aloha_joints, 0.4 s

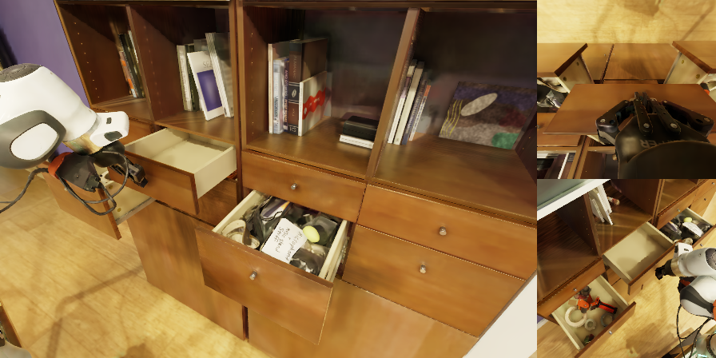R joints 2 -38 0 -166 2 156 -2, 428 16 -74, 46 2 -89, -6 100 -1, 13. Camera 101 -595 320, 72 44 -53, 53 -85 2
[0.029, -0.657, 0.007, -2.893, 0.035, 2.726, -0.042, 0.15]

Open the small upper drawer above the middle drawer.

[0.032, -0.716, -0.007, -2.916, 0.036, 2.661, -0.058, 0.00]
